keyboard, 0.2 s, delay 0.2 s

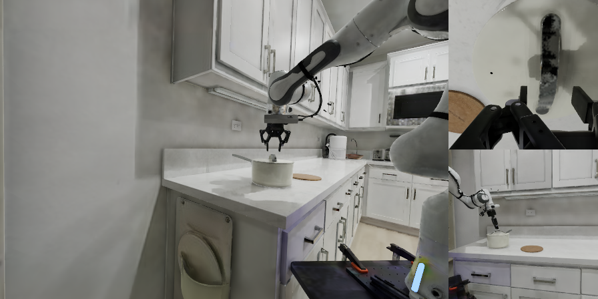R 239 22 872, 6 96 28, -99 2 14, 51. Camera 192, 0 4 100, 100 -4 0

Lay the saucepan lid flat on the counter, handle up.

> d1 f7 w2
